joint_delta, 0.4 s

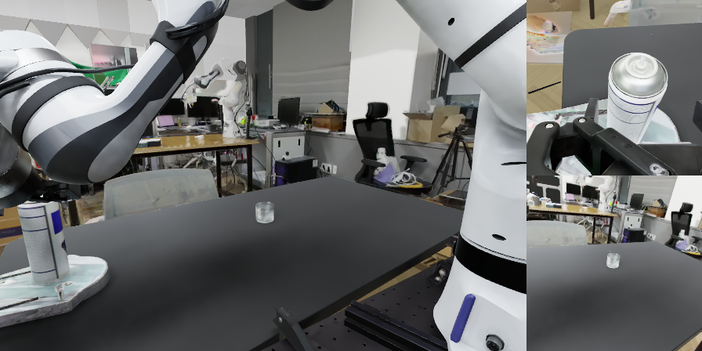R joints 30 41 38 -101 -96 114 -58, 479 560 185, 82 -5 -57, -6 -100 1, 88. Camera -125 439 358, 84 -48 -24, -49 -87 0

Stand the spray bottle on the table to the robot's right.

R494550474551466537486501
